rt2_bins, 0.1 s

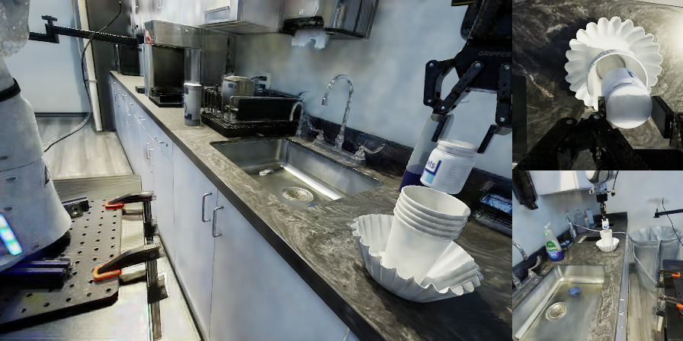R 579 -313 237, -3 0 -100, -25 97 1, 47. Camera 194 -481 300, 43 81 -40, 90 -42 11

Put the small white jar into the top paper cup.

0 128 128 128 128 128 127 123
